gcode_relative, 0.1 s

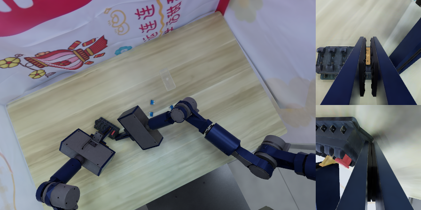R 439 181 21, 10 74 -67, -90 -22 -38, 0. L 474 199 56, 35 -55 -76, -84 -55 1, 4. Camera 372 51 868, 14 -8 -99, -43 -90 1

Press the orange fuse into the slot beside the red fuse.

T2 G91 G1 X0.3 Y0.0 Z-2.8 A0.0 B0.0 C0.0 S0.0
